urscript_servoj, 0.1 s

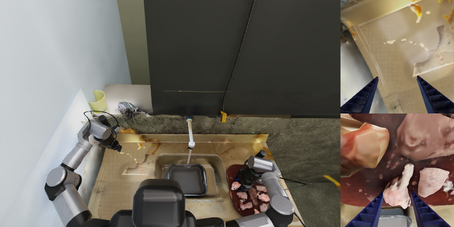R joints -39 -91 44 -73 -107 74 -6, 324 -500 36, 1 9 -100, -100 6 0, 52. L joints -79 65 -47 -73 83 92 82, 503 291 169, 23 -7 -97, -33 -94 -1, 76. Camera -91 -46 1123, 69 -2 -72, -1 -100 2
servoj([-0.6768, -1.5906, 0.7649, -1.2817, -1.8673, 1.2946, -0.0961]) # right
rq_move(128) # right
servoj([-1.3764, 1.1412, -0.8147, -1.2784, 1.4530, 1.6125, 1.4312]) # left
rq_move(67) # left

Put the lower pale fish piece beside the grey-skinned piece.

servoj([-0.6760, -1.5945, 0.7602, -1.2831, -1.8721, 1.2937, -0.0979]) # right
rq_move(124) # right
rq_move(68) # left
